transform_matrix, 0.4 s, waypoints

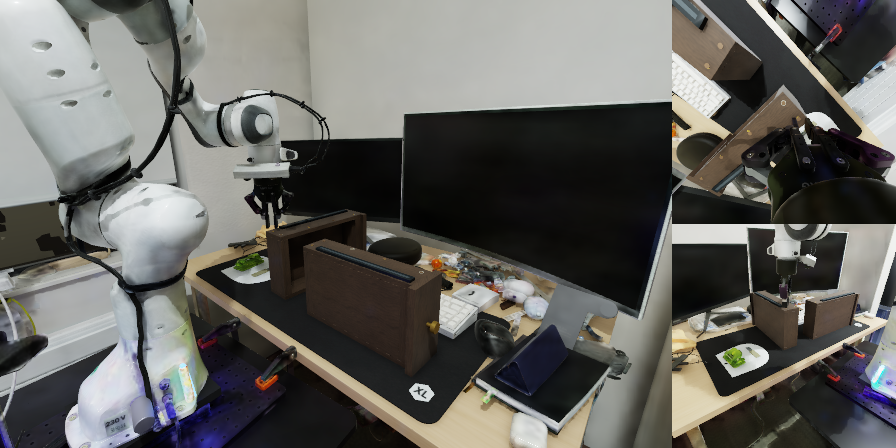R 383 159 217, 0 1 -100, -65 76 0, 20. Camera -164 -589 488, 70 65 -29, 67 -74 -3
matrix: -0.757 -0.653 0.004 0.383 -0.653 0.757 0.006 0.159 -0.007 0.002 -1.000 0.217; gripper: 0.020

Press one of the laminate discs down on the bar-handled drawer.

matrix: -0.756 -0.654 0.003 0.383 -0.654 0.756 0.004 0.158 -0.005 0.001 -1.000 0.208
